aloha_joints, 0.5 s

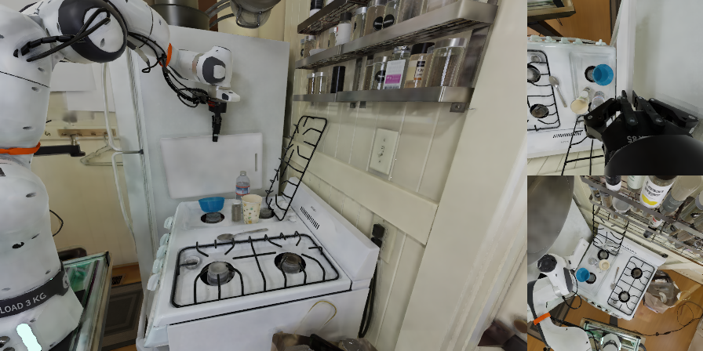R joints 30 17 7 -87 8 107 46, 513 426 305, -6 16 -99, 20 97 14, 15. Camera 251 -533 467, 45 84 -32, 89 -46 5
[0.519, 0.299, 0.131, -1.518, 0.133, 1.864, 0.795, 0.17]

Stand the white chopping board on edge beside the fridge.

[0.508, 0.286, 0.139, -1.542, 0.135, 1.871, 0.788, 0.00]
